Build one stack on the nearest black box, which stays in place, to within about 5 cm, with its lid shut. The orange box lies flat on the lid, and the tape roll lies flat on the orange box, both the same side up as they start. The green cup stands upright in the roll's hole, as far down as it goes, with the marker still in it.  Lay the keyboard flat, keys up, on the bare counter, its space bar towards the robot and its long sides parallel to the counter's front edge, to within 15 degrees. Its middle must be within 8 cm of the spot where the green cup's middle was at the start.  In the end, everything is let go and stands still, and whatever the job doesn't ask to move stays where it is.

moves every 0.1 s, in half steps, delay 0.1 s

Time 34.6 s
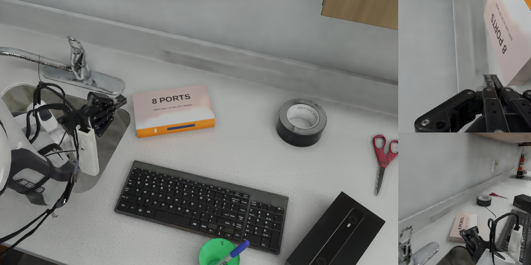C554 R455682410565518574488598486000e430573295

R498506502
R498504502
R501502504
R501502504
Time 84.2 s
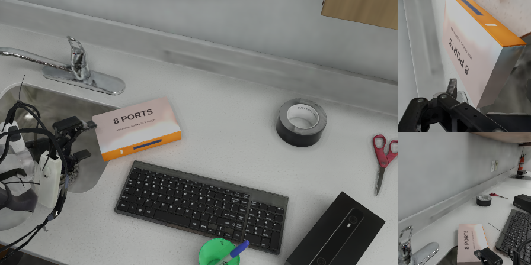C554 R439695391565543563469590470081e429570290

R534532539506498497500
R528524536506498499500
R523514535506498501500
R521508529506498501500
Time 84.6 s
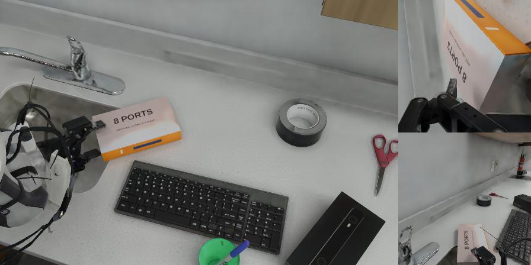C554 R443699394566541563472591470081e429572295

R520504527507498503500
R520504523507498503500
R517504520507498503500
R517504520505496503500
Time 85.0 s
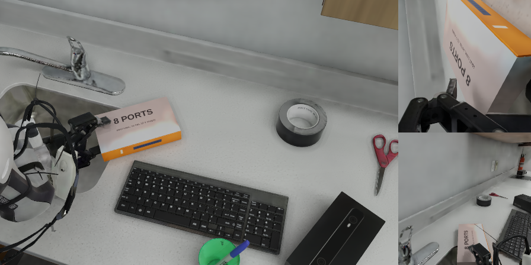C554 R446699398567540563473592471081e430574297

R515502520505496503500
R517502520505496503500
R513504516505496505500
R508506511503496506500
